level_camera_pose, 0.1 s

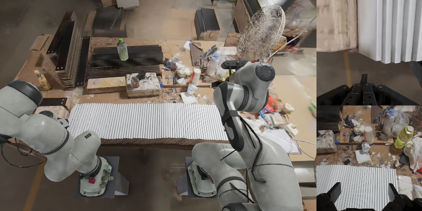R 356 717 542, 0 87 49, 100 0 1, 88. L -651 1099 356, -26 96 -7, 97 26 -4, 0. Camera 1255, 2 86 51, 100 -2 0
R589679385500587549600500501088 L337775339474596493597526496000

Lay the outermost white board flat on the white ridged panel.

L337780339474596493596526496000
